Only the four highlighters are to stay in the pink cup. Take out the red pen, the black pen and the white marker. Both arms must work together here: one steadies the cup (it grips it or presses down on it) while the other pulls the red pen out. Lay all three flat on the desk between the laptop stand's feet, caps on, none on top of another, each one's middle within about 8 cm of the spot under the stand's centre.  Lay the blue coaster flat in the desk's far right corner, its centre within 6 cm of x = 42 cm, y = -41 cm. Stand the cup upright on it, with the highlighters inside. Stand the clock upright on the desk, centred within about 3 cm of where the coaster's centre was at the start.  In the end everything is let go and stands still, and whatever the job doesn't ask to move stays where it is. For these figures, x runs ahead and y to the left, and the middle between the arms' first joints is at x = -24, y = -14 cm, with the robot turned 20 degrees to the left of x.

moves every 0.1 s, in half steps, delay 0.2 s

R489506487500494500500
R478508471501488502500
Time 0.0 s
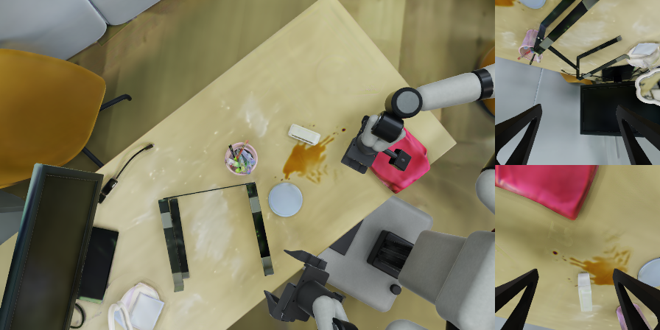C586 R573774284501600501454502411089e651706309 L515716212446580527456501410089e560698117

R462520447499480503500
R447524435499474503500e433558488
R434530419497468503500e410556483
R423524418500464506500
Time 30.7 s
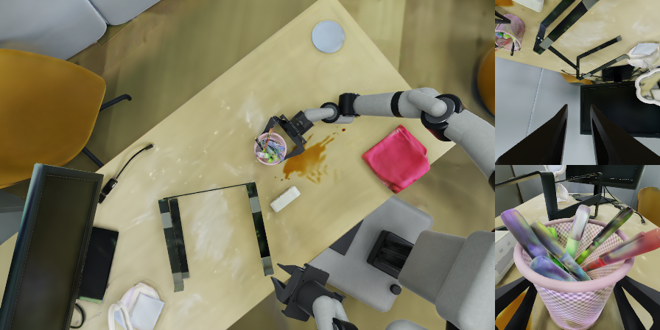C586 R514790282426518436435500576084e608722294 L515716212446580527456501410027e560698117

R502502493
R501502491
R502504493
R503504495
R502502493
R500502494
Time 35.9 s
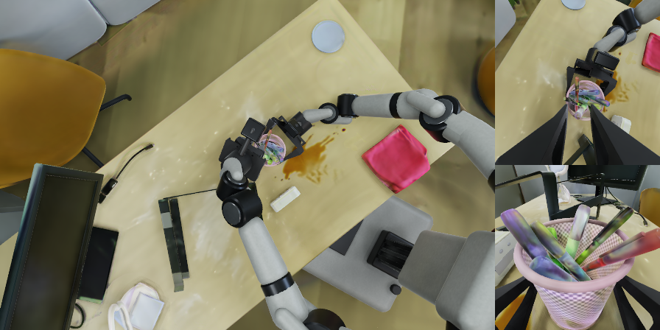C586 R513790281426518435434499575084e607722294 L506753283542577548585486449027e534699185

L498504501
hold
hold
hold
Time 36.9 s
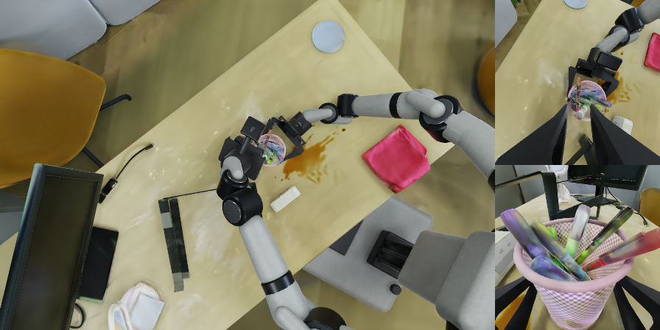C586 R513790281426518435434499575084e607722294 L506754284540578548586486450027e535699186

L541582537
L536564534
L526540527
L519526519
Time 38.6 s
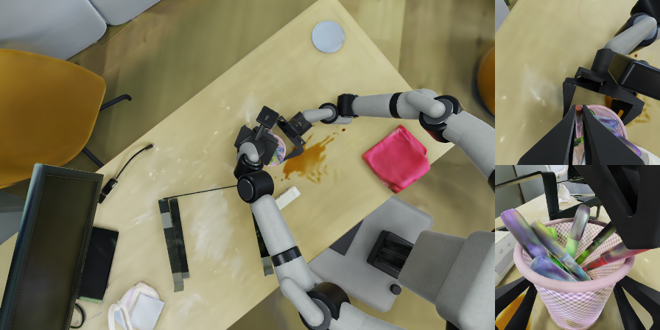C586 R513790281426518435434499575084e607722294 L514773294542578547585486449008e538709196

L499436528508502485500
L505416536506502492500
L507406540
L502404518
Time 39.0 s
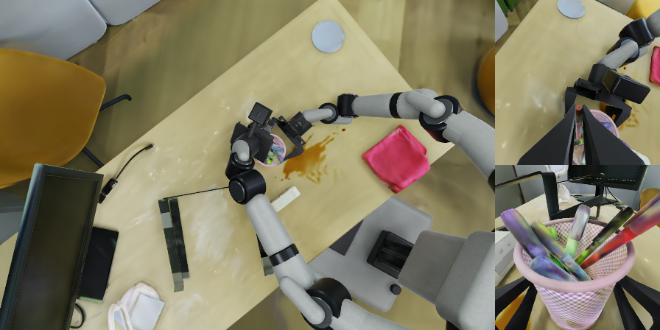C586 R513790281426518435434499575084e607722294 L513764296549571551583479449008e538706198

L497402499
L488430483
L483452480
L494474489
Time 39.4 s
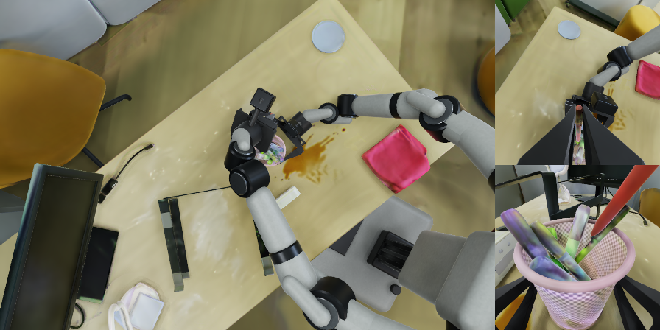C586 R513790281426518435434499575084e607722294 L513745299549570551583480448008e538699199

L501488496
L502496499
hold
hold
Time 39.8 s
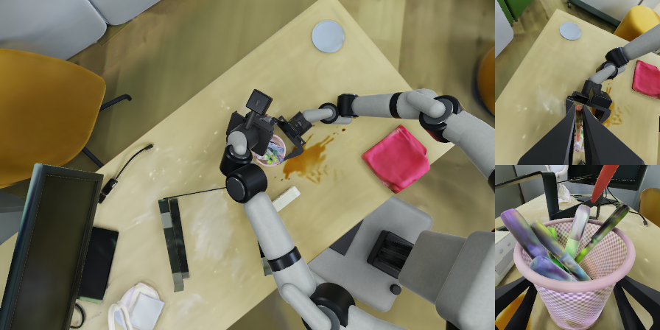C586 R513790281426518435434499575084e607722294 L512743298549570551583480448008e537696197

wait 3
L487488487500498500500
L473480475499496503500
L447466452497490505500
L434458439497486505500
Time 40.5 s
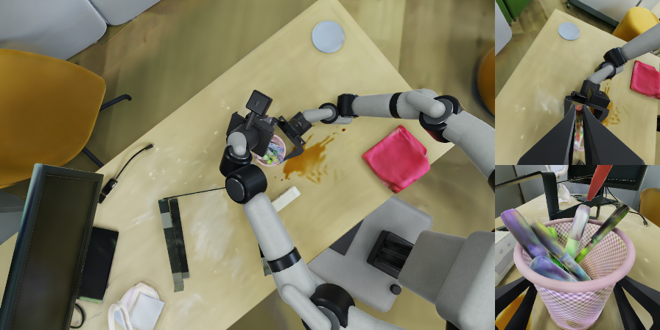C586 R513790281426518435434499575084e607722294 L511742296549570551583479448008e537696196

L432472425496482506500
L435490416494480508500
L443522407493476511500
L446548400491474511500
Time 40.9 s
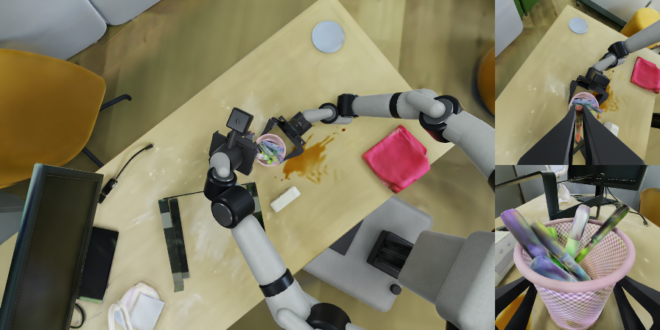C586 R513790281426518435434499575084e607722294 L500735285543572554588480456008e535692187

L452562396490472509500
L452572391490470508500
L454568391490470509500
L454564391490470509500
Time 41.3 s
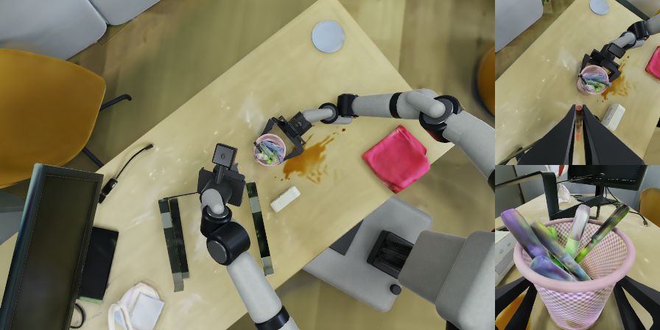C586 R513790281426518435434499575084e607722294 L491742267528577557595485473008e533692170

L455566393489472510500
L457568392489472510500
L459566393490472509500
L459566392490472509500
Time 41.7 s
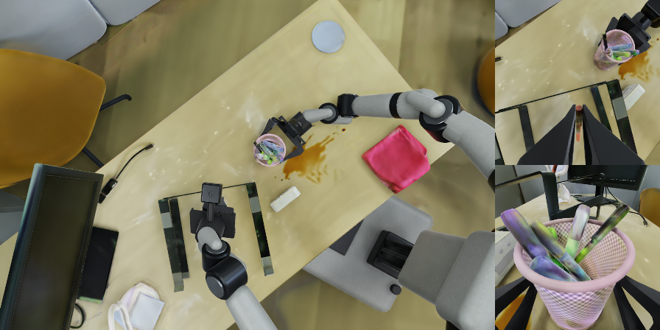C586 R513790281426518435434499575084e607722294 L482753246512582556599491493008e535694156

L461562399490474509500
L468558409492476507500
L478546438496482506500
L481542456496488506500
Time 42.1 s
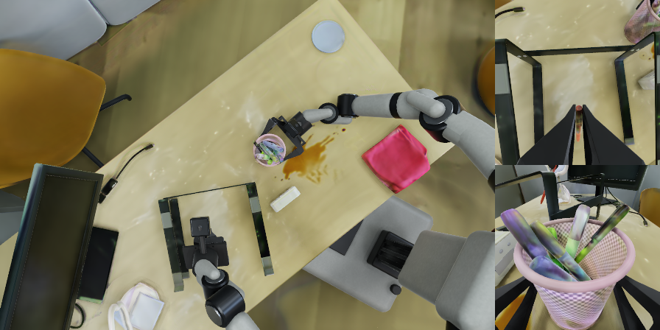C586 R513790281426518435434499575084e607722294 L474765226496586551599497512008e538696146

L487546492497494503500
L488554514
L490560539
L492558553
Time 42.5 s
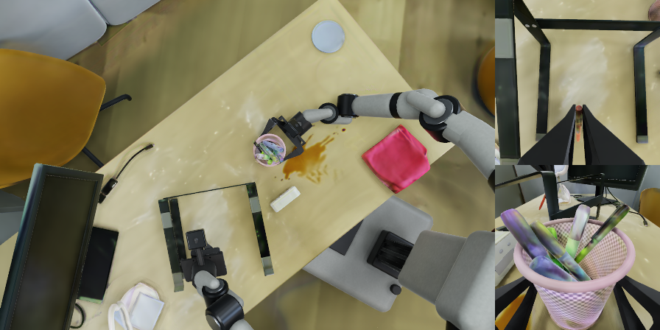C586 R513790281426518435434499575084e607722294 L471773220491587549598499519008e539699145

L490556554
L492562547
L495568537
L498570532
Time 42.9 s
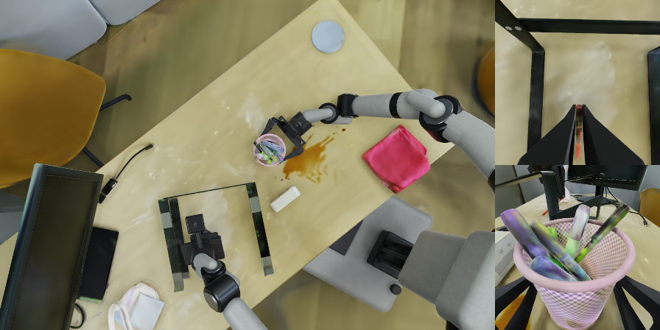C586 R513790281426518435434499575084e607722294 L469784229491587548598499519008e536707154

L499562523
L502552518
L501534510
L499520504
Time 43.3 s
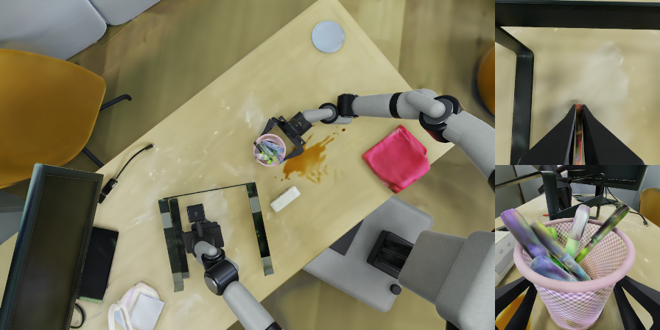C586 R513790281426518435434499575084e607722294 L468796234491587548598500519008e536714161

L499510503501500502520
L498506501501500502520
L500504500501500502513
hold
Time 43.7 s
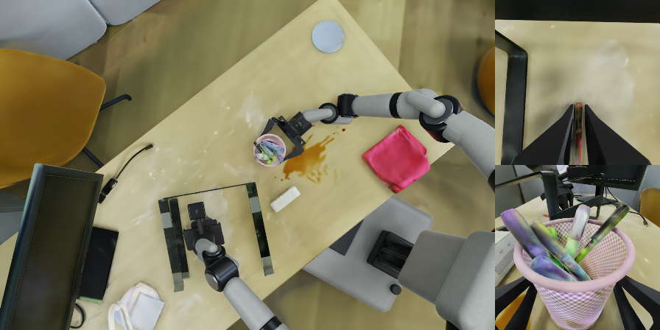C586 R513790281426518435434499575084e607722294 L468799235491587549598499519025e536717163

hold
L497504499
hold
hold
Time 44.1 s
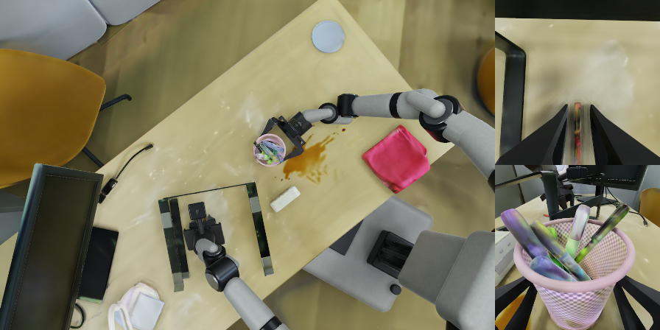C586 R513790281426518435434499575084e607722294 L469799235491587549598499519026e536717163

hold
hold
L500480494
L502460487
L501430479
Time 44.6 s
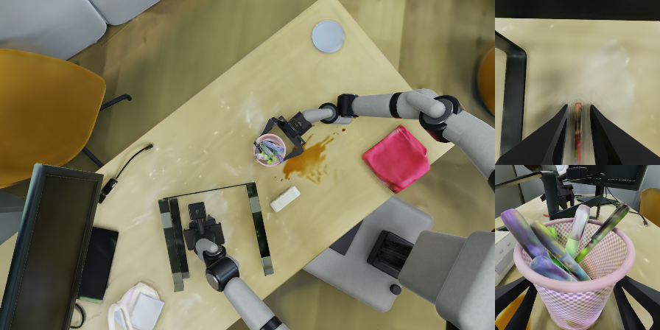C586 R513790281426518435434499575084e607722294 L468799235490587549598500519026e536716162

L498406473
L498404482500498500500
L503418491
L521444519500498494500
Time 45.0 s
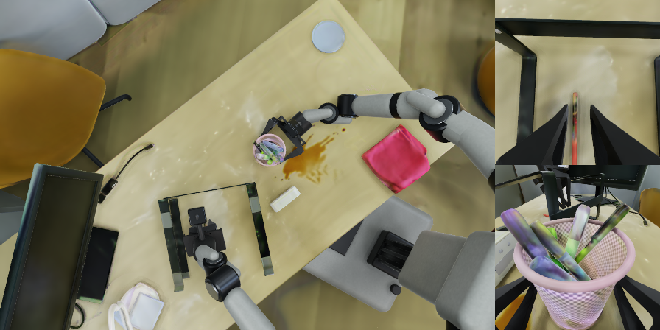C586 R513790281426518435434499575084e607722294 L470786232491586550598499520026e536710156

L532456540503496491500
L544458572506496486500
L556456595507496483500
L559450611509496482500
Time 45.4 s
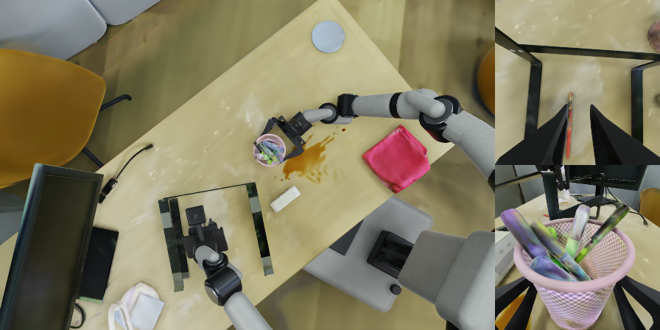C586 R513790281426518435434499575084e607722294 L473776235493586550597494523026e535704155

L559446611509496482500
L564448606509496482500
L565450603507496483500
L567452590505496490500
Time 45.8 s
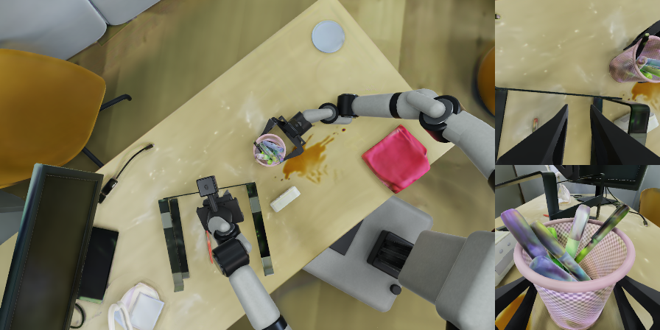C586 R513790281426518435434499575084e607722294 L485767255502584554595480526026e534706165

L573450582503498495500
L565460563
L555476552
L535508537
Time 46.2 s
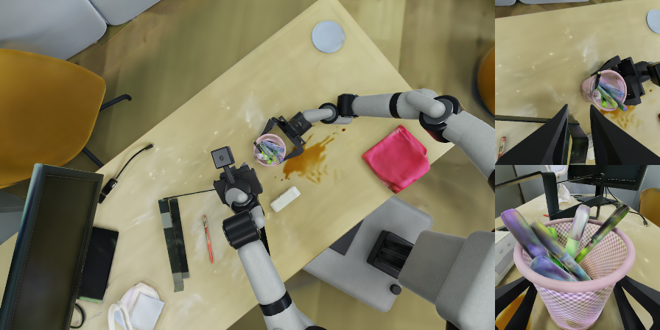C586 R513790281426518435434499575084e607722294 L496758271504582556592475529026e533708174

L523528532
L515538527
L507542517
L505524509
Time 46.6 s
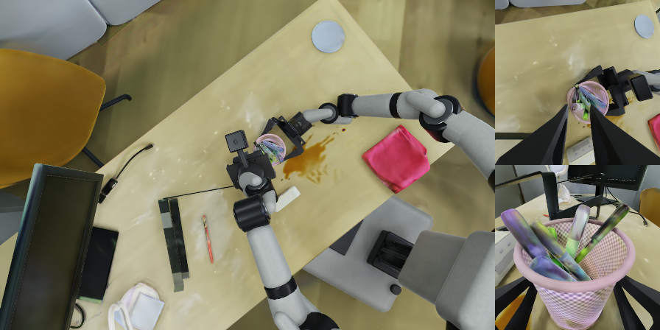C586 R513790281426518435434499575084e607722294 L503758279505582557593474528026e534711180

L508508506
L508500504
L505500503
L505500503
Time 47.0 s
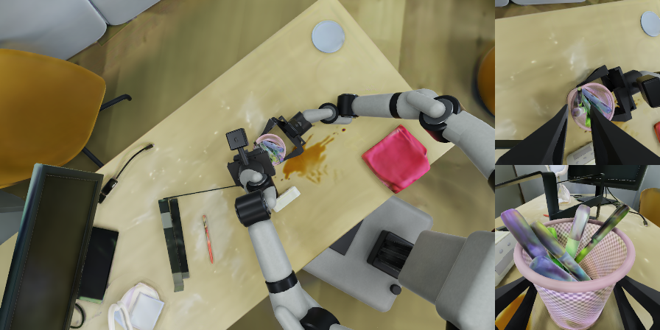C586 R513790281426518435434499575084e607722294 L503763280505582557592475529026e535713181

L505500503
L505500503
hold
hold
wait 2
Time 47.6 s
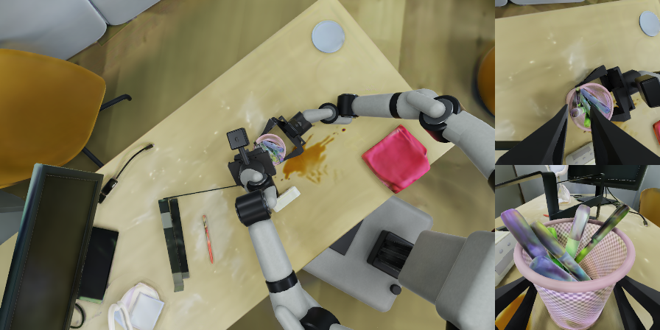C586 R513790281426518435434499575084e607722294 L503763281506582557592474528026e535713182

L501518504499496498500
L503536510499492496500
L502552520497494499500
L503554528
L504540526
L507526521
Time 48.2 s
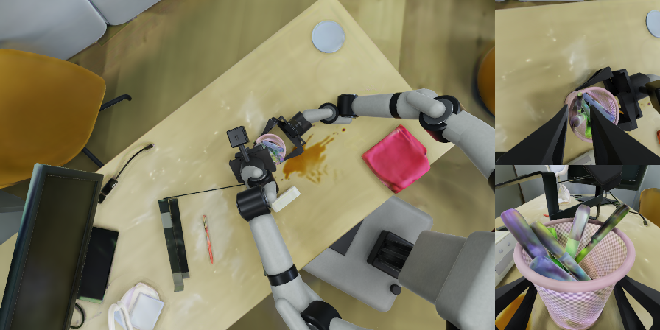C586 R513790281426518435434499575084e607722294 L503770283504583556591474531026e536716185

L499512509500498500495
L501506502500498500495
L500502500500498500490
L497500499500500500490
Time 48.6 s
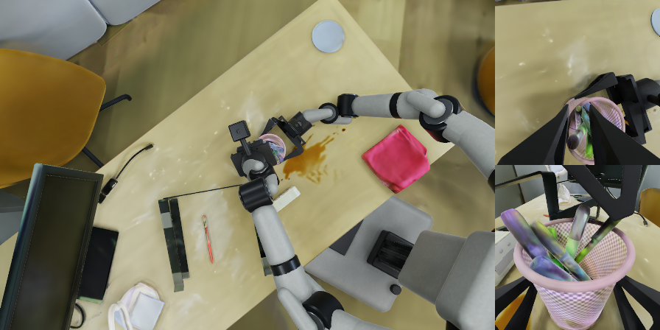C586 R513790281426518435434499575084e607722294 L504774287505582556591473531023e537717189

L496500499500500500491
L496500499500500500494
L497500499500498500495
L497500497500498500495
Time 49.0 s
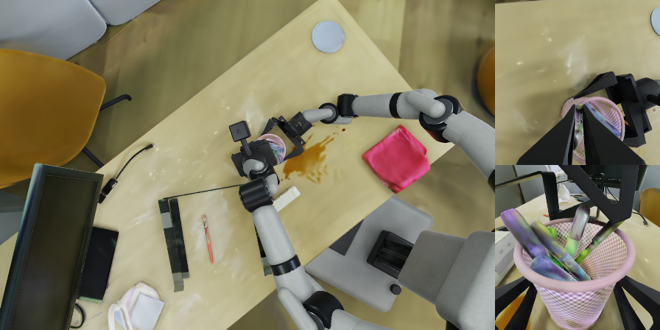C586 R513790281426518435434499575084e607722294 L505775287505582556591473531008e537717189

L497500499500500500495
L497500499500500500495
L492484507500500500505
L485470513
L473444526
L463420535
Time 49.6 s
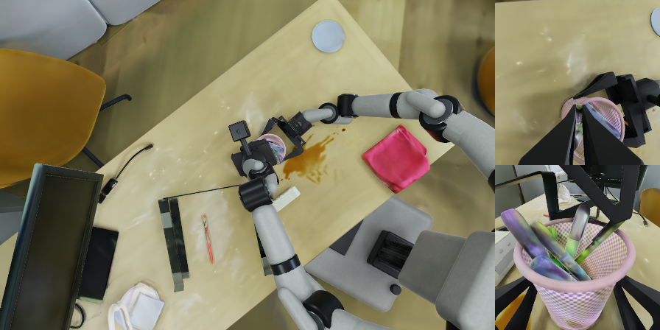C586 R513790281426518435434499575084e607722294 L505775287506583556591472531007e537716190

L462406533
L472406530
L482414508
L489416491
